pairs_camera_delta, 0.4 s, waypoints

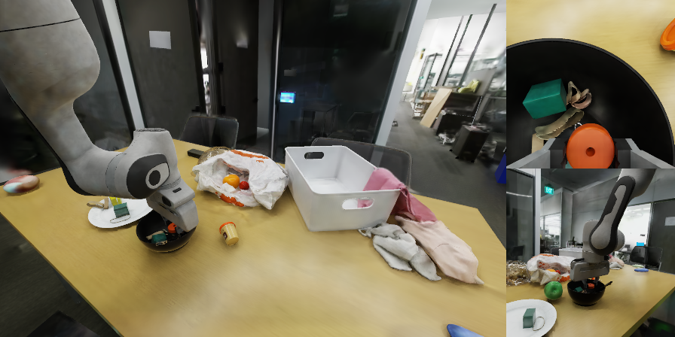R -232 166 585, 1 90 43, 80 25 -55, 35. Camera 477, 0 -89 -45

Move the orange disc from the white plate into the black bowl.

position x=+2 y=+9 z=+16 rotation rx=+1.0 ry=-0.3 rz=+0.6 grip=-4
